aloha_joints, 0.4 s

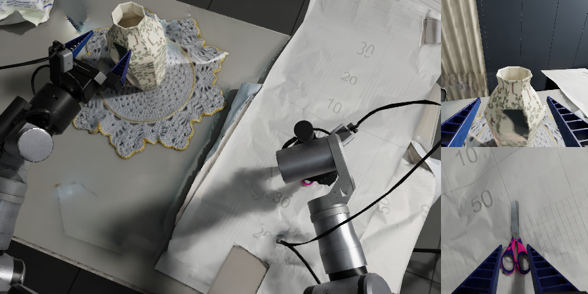R joints -73 -11 36 -47 -28 78 -25, 564 -72 43, 41 -11 -90, -40 -91 -7, 40. L joints -4 43 20 -95 87 19 131, 542 457 255, 100 -7 0, -7 -100 2, 102. Camera 150 -7 1053, 32 16 -93, 43 -90 0
[-0.067, 0.753, 0.349, -1.666, 1.512, 0.324, 2.287, 0.99, -1.279, -0.200, 0.636, -0.813, -0.485, 1.368, -0.441, 0.39]

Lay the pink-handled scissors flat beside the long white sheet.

[-0.067, 0.753, 0.349, -1.666, 1.512, 0.324, 2.287, 1.00, -1.315, -0.152, 0.637, -0.631, -0.486, 1.258, -0.483, 0.35]
